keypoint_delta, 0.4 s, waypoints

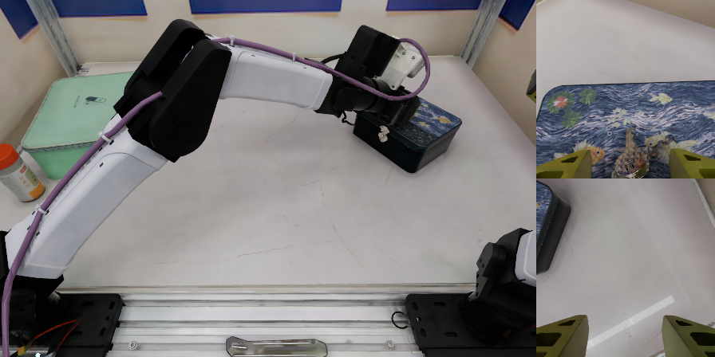R 397 262 371, 17 94 29, 86 0 -51, 39. L 261 381 554, 74 45 50, 56 0 -83, 40. Camera 477, -2 74 67, 100 3 0

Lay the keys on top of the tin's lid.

R500500500496501503504501498 L458428466497499504501499497
